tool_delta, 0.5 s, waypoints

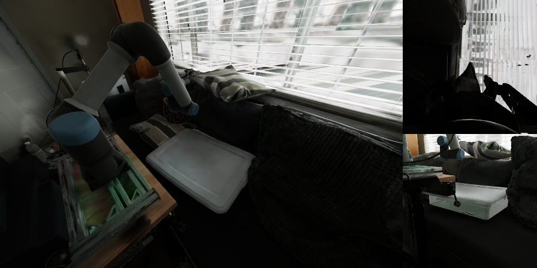R -65 295 1059, 54 3 84, -2 -100 5, 70. Camera 905, -4 61 79, 100 6 0

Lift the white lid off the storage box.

R491613351550502494501
